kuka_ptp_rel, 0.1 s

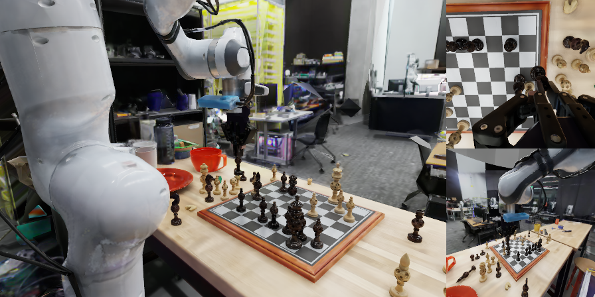R joints 7 -8 14 -130 1 122 22, 462 181 173, 0 -2 -100, 2 100 -2, 9. Camera -104 -389 395, 64 72 -25, 75 -67 -1

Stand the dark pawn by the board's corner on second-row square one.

PTP_REL {A1 0.03, A2 -0.78, A3 0.00, A4 -1.33, A5 0.23, A6 0.52, A7 -0.16}
GRIP(0.1)
